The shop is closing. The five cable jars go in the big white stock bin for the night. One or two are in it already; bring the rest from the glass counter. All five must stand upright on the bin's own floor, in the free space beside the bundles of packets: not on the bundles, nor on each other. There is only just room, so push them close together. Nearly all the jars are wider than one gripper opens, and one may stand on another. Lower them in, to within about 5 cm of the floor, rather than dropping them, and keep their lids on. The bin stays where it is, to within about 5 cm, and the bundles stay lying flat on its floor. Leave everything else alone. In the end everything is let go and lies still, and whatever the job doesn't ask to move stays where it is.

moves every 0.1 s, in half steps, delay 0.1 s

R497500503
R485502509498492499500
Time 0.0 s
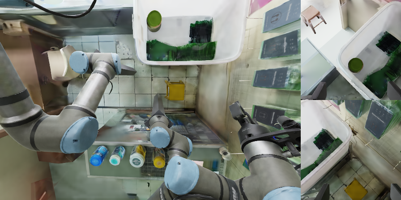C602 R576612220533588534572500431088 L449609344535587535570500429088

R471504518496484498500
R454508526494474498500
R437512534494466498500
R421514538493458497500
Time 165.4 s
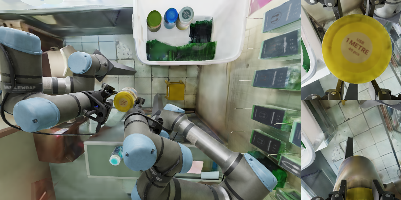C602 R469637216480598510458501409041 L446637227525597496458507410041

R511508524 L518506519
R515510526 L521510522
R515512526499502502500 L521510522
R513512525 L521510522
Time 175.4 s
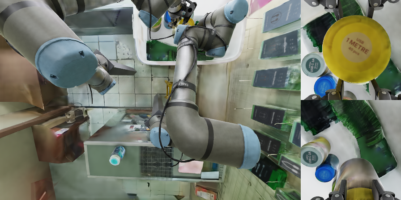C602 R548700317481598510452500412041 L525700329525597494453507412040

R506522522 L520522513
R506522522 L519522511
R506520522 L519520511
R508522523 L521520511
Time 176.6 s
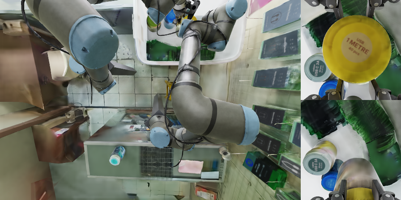C602 R556714326481598510452500412041 L533714338525597494453507412040

R506522522 L521520511
R506522522 L521520511
R506522522 L521522511
R505522524 L521522511
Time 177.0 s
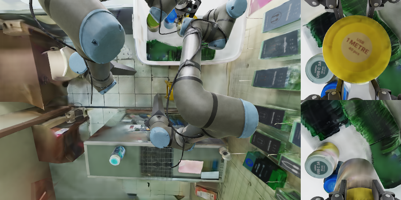C602 R559718329481598510452500412041 L535718341525597494453507412040

R501514518 L515512505
R499512517 L515510505
R500512515 L515512505
R503516519 L518516508
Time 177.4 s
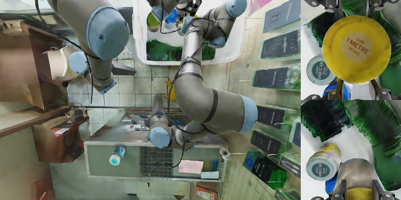C602 R560721331481598510452500412041 L537722343525597494453507412040

R501514518 L517514507
R501512518 L515512505
R500512515 L515510505
R497506512 L513506501
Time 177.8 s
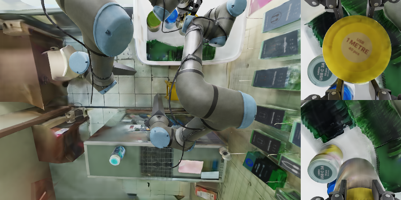C602 R562724333481598510452500412041 L539725345525597494453507412040

R495506511 L512506498
R494508508 L510506498
R495510511 L511508500
R495508511 L511506500
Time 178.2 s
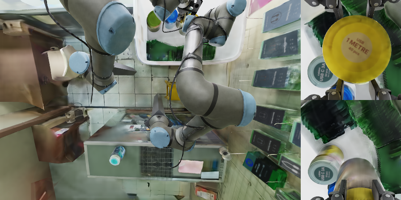C602 R563726333481598510452500412041 L539726346525597494453507412040

R495508511 L511506500
R496506509 L510506498
R496506509 L510506498
R494504508 L510504498
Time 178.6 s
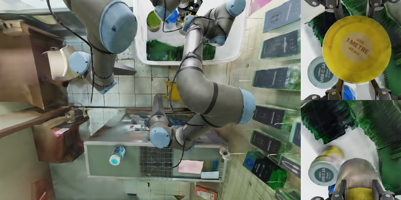C602 R563728334481598510452500412041 L540728347525597494453507412040

R494504508 L510504498
R494504508 L510502498
R494502508 L510500498
R494502508 L508500497
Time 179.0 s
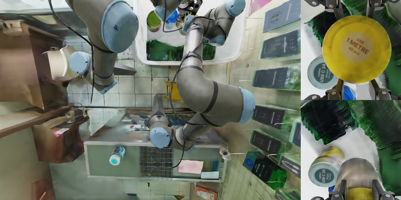C602 R564729335481598510452500412041 L540729347525597494453507412040

R492502508 L509502495
R492504508 L507504494
R493504506 L507504494
R493504506 L507502494
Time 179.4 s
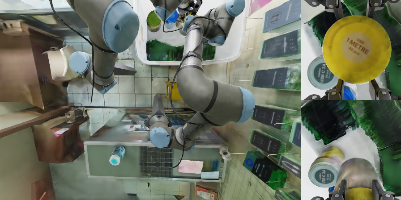C602 R564730335481598510452500412041 L540730347525597494453507412040

R491504505 L507504494
R491504505 L507502494
R491504505 L507504494
R491504505 L507502494
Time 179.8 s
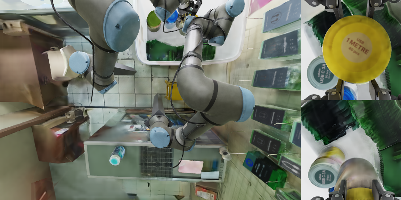C602 R564731335481598511452500412041 L540731347525597494453507412040

R491504505 L507502494
R491502505 L507500494
R491500505 L507498494
R491500505 L507498494
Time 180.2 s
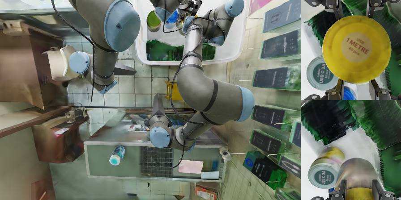C602 R564731335481598511452500412041 L540732347525597494453507412040

R491498505 L507498494
R491498505 L507498494
R491498505 L507498494
R491498505 L507498494
R491498505 L507498494
R493504506 L509506495
R494510504 L509514495
R494518504 L509524493
R496520505 L509526493
R496524505502498501500 L510530491501502498500
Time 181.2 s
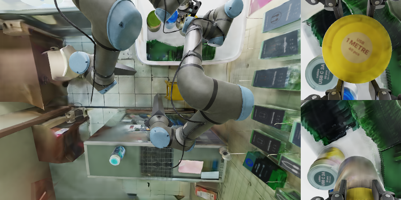C602 R564733335481598511452500412041 L541735348525597494453507412040

R497524503 L512530492
R496526505 L509530493
R494530504 L509530493
R492532503 L507530494
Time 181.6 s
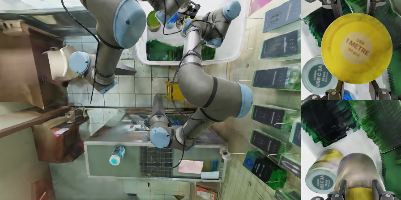C602 R564738335481598511452500412041 L541741347525597495453507412040

R494532504 L509530495
R494532504 L509530495
R494532504 L509530495
R493532506 L509530495
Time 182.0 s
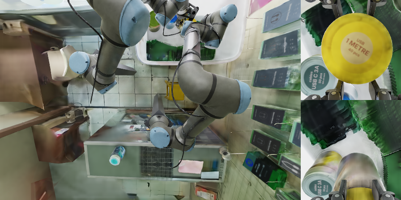C602 R564744335481598511452500412041 L541747347525597494453507412040

R493532506 L509530495
R493532506 L507530494
R494532504 L509528495
R494532504 L509528495
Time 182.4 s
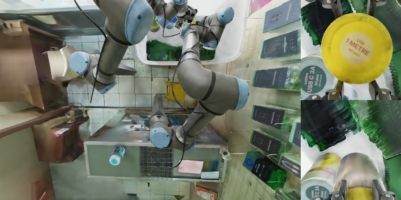C602 R564750335481598511452500412041 L541753347525597495453507412040

R494532504 L509530495
R492532503 L509530495
R491532505 L509530495
R493532506 L509530495
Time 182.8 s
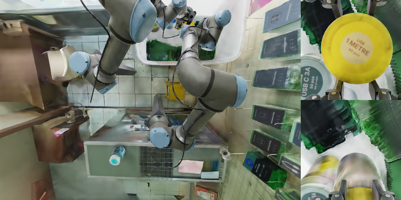C602 R564756335481598511452500412041 L541759347525597494452507412040

R493532506 L509528495
R493532506 L509528495
R491532505 L509528495
R493532506 L509528495
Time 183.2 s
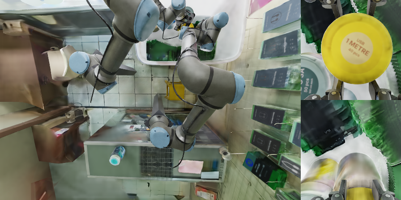C602 R565762335481598511452500412041 L541765347525597494452507412040

R492528503 L509526495
R493522506 L509518495
R492518503 L509516495
R493520506 L509516495
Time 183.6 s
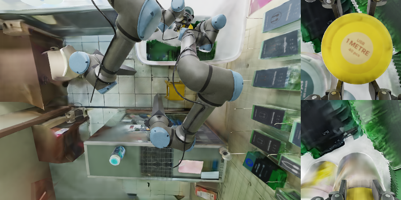C602 R565767335481598511452500412041 L541769347525597495452507412040

R492518503 L509516495
R492518503 L509514495
R492516503 L509512495
R492514503 L509510495
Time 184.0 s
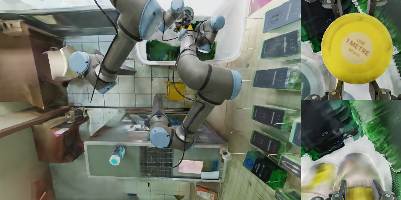C602 R564770335481598511452500412041 L541773347525597495452507412040

R493512506 L509508495
R493510506 L509506495
R493510506 L509508495
R491508505 L509506495
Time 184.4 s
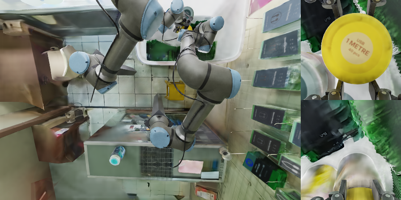C602 R565772335481598511452500412041 L541775347525597495452507412040

R491508505 L509506495
R491508505 L509506495
R493508506 L509506495
R493504506 L509502495
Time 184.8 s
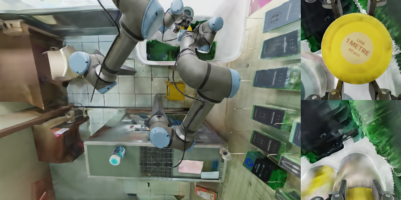C602 R565774335481598511452500412041 L541777347525597495452507412040

R494504504 L509500495
R494504504 L507500494
R494504504 L507502494
R494504504 L506502496
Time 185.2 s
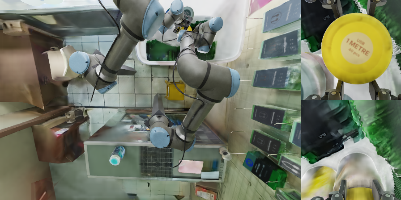C602 R565775335481598511452500412041 L541777347525597495452507412040

R495504502 L506502496
R494504504 L506502496
R494504504 L506502496
R494506504 L506504496
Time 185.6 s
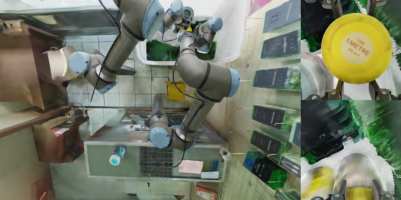C602 R565775335481598511452500412041 L541778347525597495452507412040

R497506503 L506504496
R497506503 L505504498
R497504503 L505502498
R497504503 L505502498
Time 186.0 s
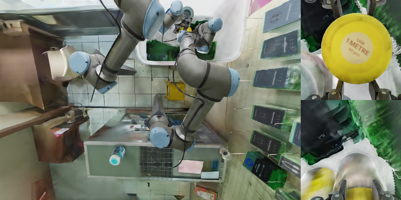C602 R565776335481598511452500412041 L541779347525597494452507412040

R496502505 L505500498
R496500505 L505500498
R494500504 L505498498
R495500502 L505498498
R495500502 L505498498
R495500502 L505498498
R495500502 L505498498
R495500502 L505498498
R501492498 L500490500
R507484494 L494484504
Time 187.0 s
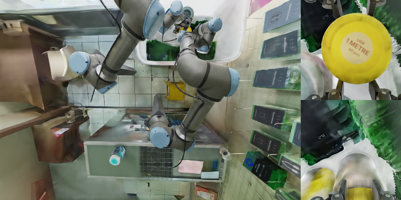C602 R565777335481597511452500412041 L541779347525597494452507412040

R509444495502500501508 L492442503501500498508
R507410499503500499508 L495406507501500498508
R499386497501500498524 L497378503501500498523
R496386494500500500516 L497378503500500500516
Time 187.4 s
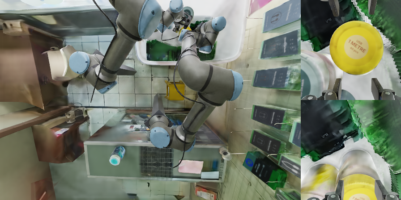C602 R566766334481597512452501412049 L540769348526596494452508412048

R483382484500500500529 L487374501500498500529
R474380474500500500517 L478370501502498501518
R458384456499500497521 L462374501501498503522
R449388447499500497509 L455380502501498503511
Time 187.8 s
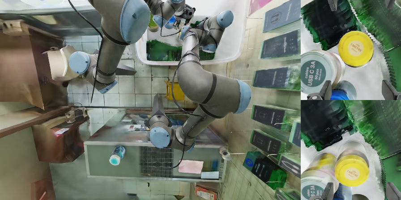C602 R563745330481597511452501412078 L537746348525597495453508412077

R436402435499500497509 L446396505500496504510
R431410429497500497500 L439406504501494503500
R425420422 L436418503502494505500
R424420419498500495500 L432420501502496505500
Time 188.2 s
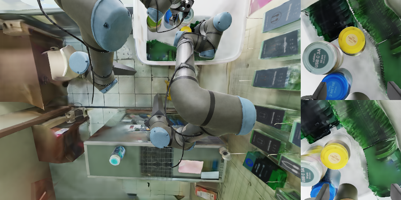C602 R551728318483598510453500412088 L527728348523597496455507411087

R424424419 L433422504502496505500
R424424419498500495500 L431422503500496504500
R423424421 L433422504500494504500
R424424419498500495500 L431422503500496504500
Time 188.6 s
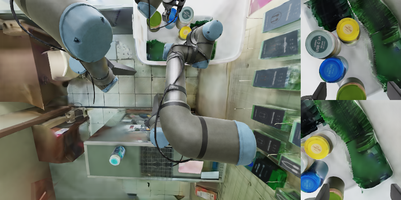C602 R537714303485599509453500412088 L515714349520598497458506410087

R424426419 L431422503502496505500
R424426419498500495500 L432424501502496505500
R424426419 L432424501502494505500
R424424419498500495500 L431422503500494504500
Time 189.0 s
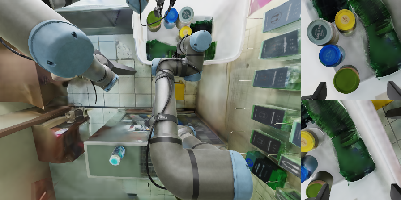C602 R524701288488599507453501412088 L502700349516599498460505408087

R425426417 L431422503500496504500
R423426416497500497500 L432422501500496504500
R425426417497500497500 L432424501500496504500
R424426419 L431424503500494504500
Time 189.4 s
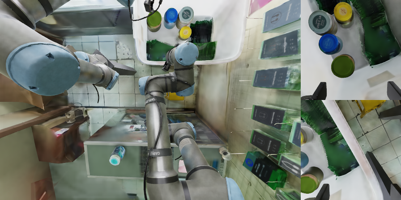C602 R510687273490599506453500412088 L490686349513599499463504407087

R424426419500500496500 L431424503500496504500
R424426419497500497500 L431422503502496505500
R425426417498500495500 L431422503502496505500
R425426417 L433422504502494505500
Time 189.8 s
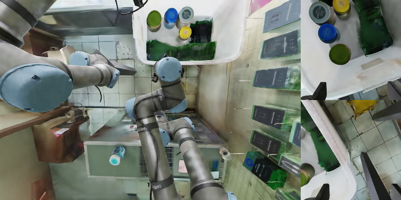C602 R496674258493600504453500412088 L477673350510599499466503406087

R422426418500500496500 L433422504500494504500
R424426419 L433422504500496504500
R424424419497500497500 L431422503500496504500
R424424419 L431422503502496505500
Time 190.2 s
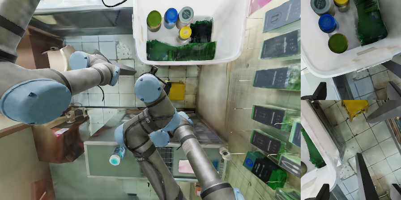C602 R482660243495600503453500412088 L465659350507600499469502405087

R424426419497500497500 L432422501502496505500
R424426419500500496500 L432422501500496504500
R424426419498500495500 L432422501500496504500
R424426419 L431422503500494504500
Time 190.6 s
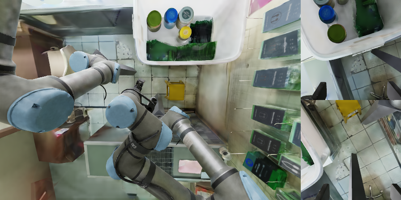C602 R468647228498600502452500412088 L452646350504600500472501404087

R427428423497500497500 L436426503502496505500
R430432424 L437428503500496504500
R448448445 L454446502
R465466461 L467462501499498502500
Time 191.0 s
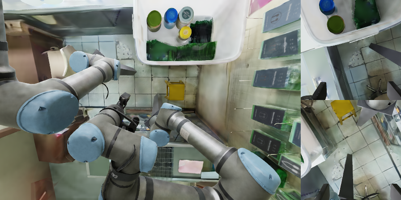C602 R455634214499600500453500412088 L440633351501600500474500403087

R485484485 L486484498
R492494492 L494490499
hold
hold
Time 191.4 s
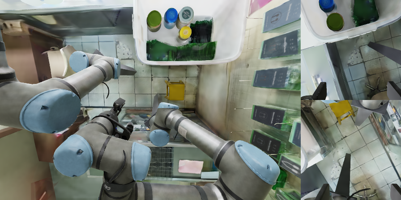C602 R452631211499600500453500412088 L438629351500600499475500403087

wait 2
R492508483498492499500
R478528449498474499500
R469546415497458501500
R476542420499460502500
R489522456499480502500
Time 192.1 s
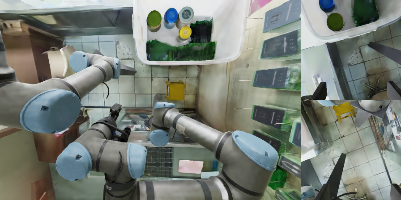C602 R448636201500600500468499405088 L438629351500600500475500403087

R497506488
hold
hold
hold
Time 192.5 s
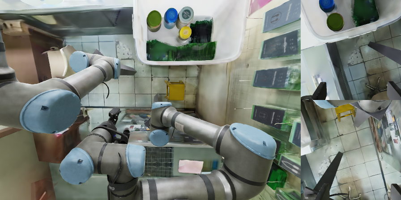C602 R447638198499600499473499404088 L438629351500600500475500403087

R489502495500496500500
R453510482500488500500
R404524456500478500500
R355540422500466500500
R326558379501458498500
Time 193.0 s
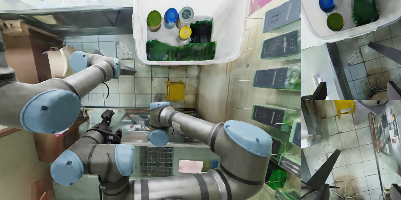C602 R436640193499600499482499402088 L438629351500600500475500403087

R313580334501450498500
R320600287501444498500
R344620245500440500500
R412582327500460500500
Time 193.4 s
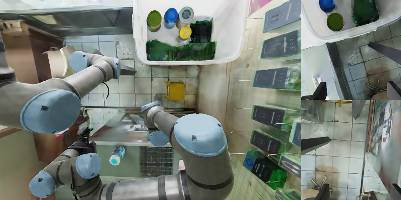C602 R403655161500600499514499401088 L438629351500600500475500403087

R440592311500460500500
R463612279500456500500
R472602303503460499500
R501602315503464499500
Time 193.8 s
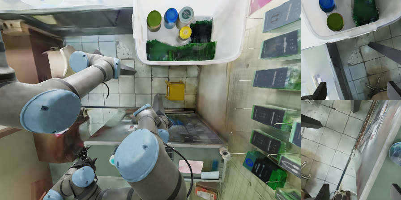C602 R391674122500600499541499409088 L438629351500600500475500403087

R525612306502462501500
R524600328500466500500
R540588358500472500500
R549586371500472500500
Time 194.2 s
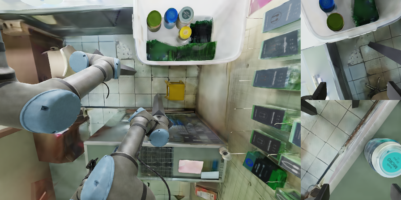C602 R395692092500600500560500420088 L438629351500600500475500403087

R564600351500468500500
R544562412500480500500
R521528466501492498500
R506506492
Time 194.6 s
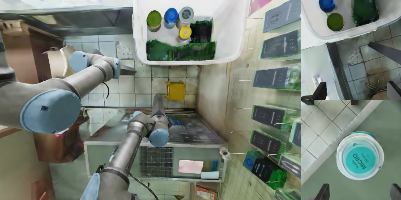C602 R403705071500600500571500430088 L438629351500600500475500403087

hold
hold
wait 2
R500514500
R499524502
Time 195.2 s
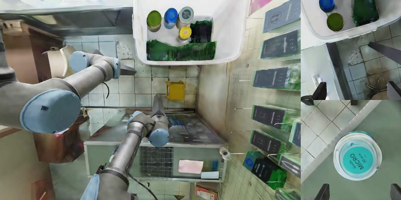C602 R404706071500600500571500430088 L438629351500600500475500403087

R499534502
R499534502
R499534502
R501532503
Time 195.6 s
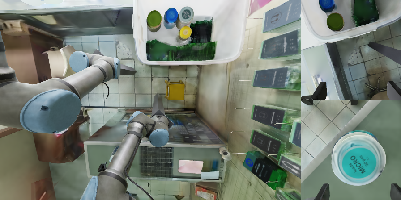C602 R403711071500600500571500430088 L438629351500600500475500403087

R500528504
R501526503
R501524503
R503522503
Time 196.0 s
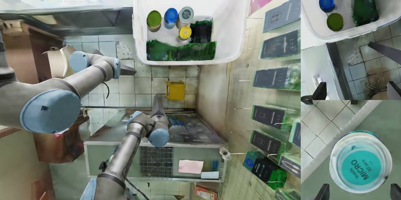C602 R403716071500600500571500430088 L438629351500600500475500403087

R503520503
R502518501
R502516501
R505512504
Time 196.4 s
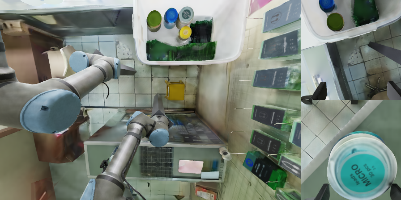C602 R404720071500600500571500430088 L438629351500600500475500403087

R507510505
R507510505
R507508505
R507508505
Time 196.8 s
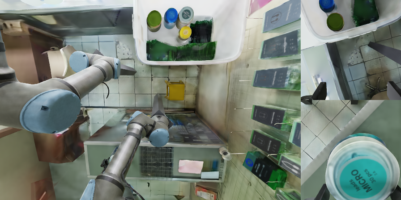C602 R404722072500600500571500430088 L438629351500600500475500403087

R507504505
R505502504
R507500505
R505498504
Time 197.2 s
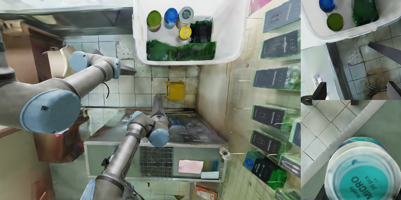C602 R405723073501600500571500430088 L438629351500600500475500403087

R505498504
hold
R503498503
R504498502
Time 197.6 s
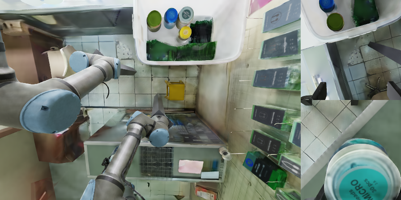C602 R406723074501600500571500430088 L438629351500600500475500403087

R505498504
R504498502
R503498503
R503498503
